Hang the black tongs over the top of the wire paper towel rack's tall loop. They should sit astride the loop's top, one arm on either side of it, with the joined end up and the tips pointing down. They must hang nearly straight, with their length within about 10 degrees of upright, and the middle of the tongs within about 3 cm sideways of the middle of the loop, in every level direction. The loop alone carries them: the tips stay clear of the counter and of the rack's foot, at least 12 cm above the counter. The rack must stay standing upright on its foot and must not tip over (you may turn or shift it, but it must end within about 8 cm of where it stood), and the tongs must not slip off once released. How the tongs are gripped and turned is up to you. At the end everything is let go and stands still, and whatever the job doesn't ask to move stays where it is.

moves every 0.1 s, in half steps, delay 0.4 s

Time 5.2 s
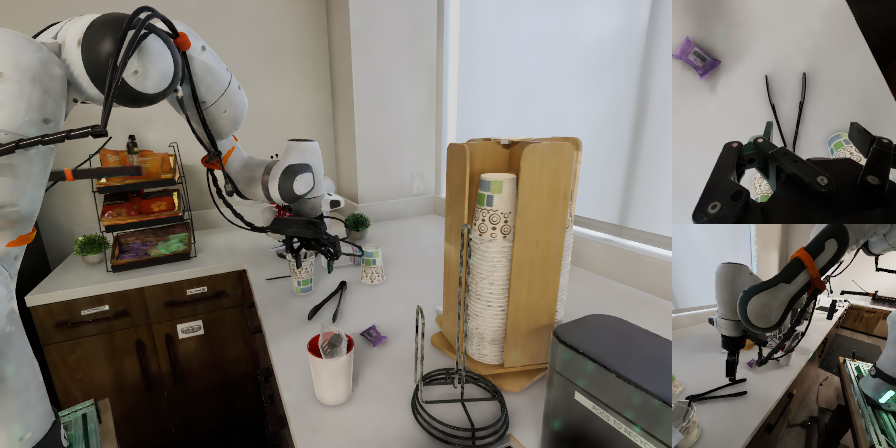C516 R479597481502599512408497539089e422476383

R526510517503492498500
R526510517502492496500
R522506516502492496500
R518502514502494496500
R516500510503496498500
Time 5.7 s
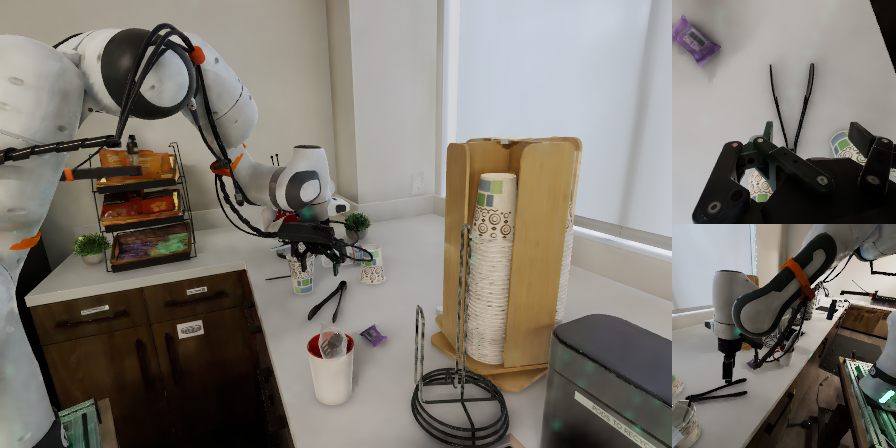C516 R482600484502599514406497535089e425480385

R513498507
R513496507
R512496506
R509496505
R507498505
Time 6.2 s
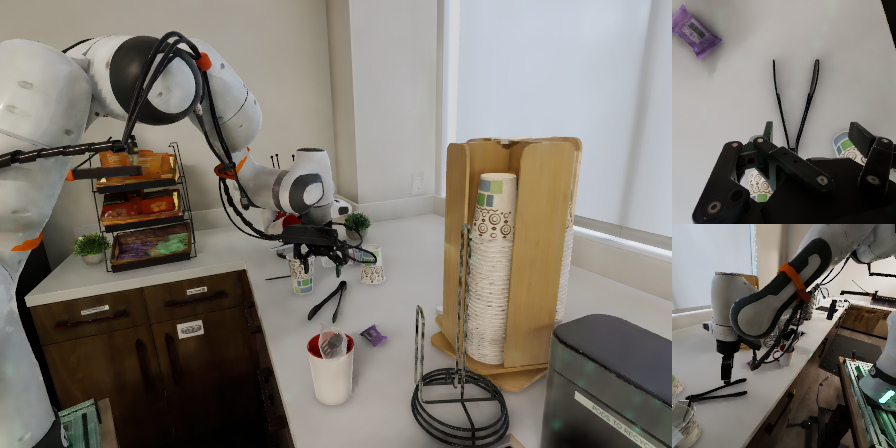C516 R483601485502599515406497533089e427481386

R502500503
hold
hold
hold
hold
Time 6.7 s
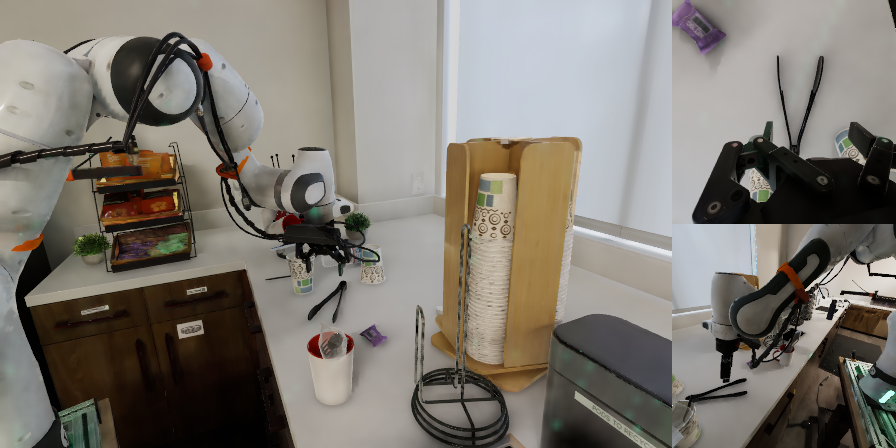C516 R485601486503599516405498532089e427482387

hold
R502524506
R505548513
R506576518
R509590521
R508588519
R508566517
R508552514
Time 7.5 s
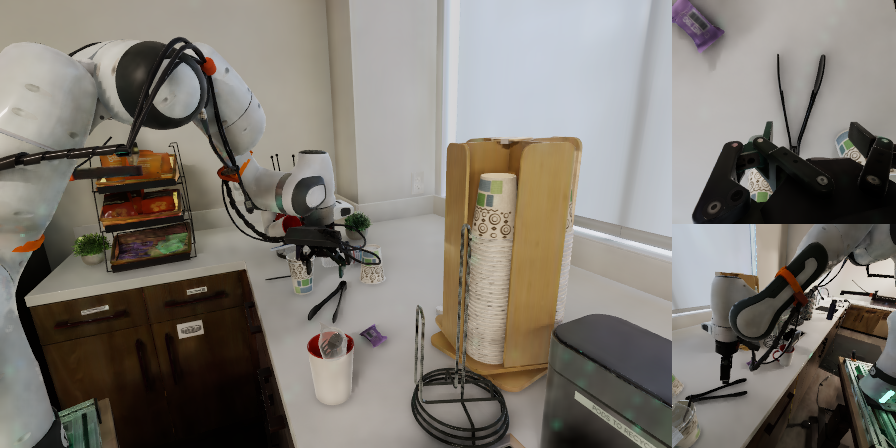C516 R485604487503599516405498531089e429483387

R507540509
R508534507
R507530505
R505528503
R505522503
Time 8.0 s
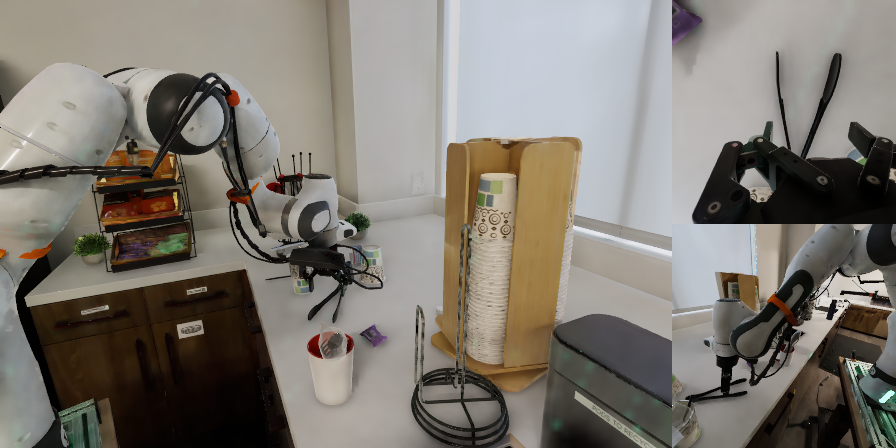C516 R485618489501599517405496531089e434491392

R506520501
R506518501
R506520501
R504518499
R504514499
